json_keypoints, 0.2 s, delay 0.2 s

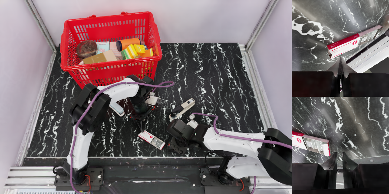R 125 -83 24, 29 23 -93, -52 -78 -36, 10. L 206 37 37, -39 -30 -87, -47 -75 46, 0. Camera -170 13 957, 51 1 -86, 0 -100 -1
{"right": {"points": [89.7, -110.6, 135.5, 132.9, -70.7, 29.8, 117.2, -94.3, 18.8]}, "left": {"points": [252.2, 72.9, 141.4, 201.3, 29.6, 41.2, 210.7, 44.6, 32.0]}}

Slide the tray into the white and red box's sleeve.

{"right": {"points": [95.6, -101.9, 125.3, 135.7, -65.2, 17.8, 125.3, -81.0, 10.4]}, "left": {"points": [252.2, 70.9, 125.8, 197.8, 29.2, 26.8, 207.0, 44.5, 17.4]}}
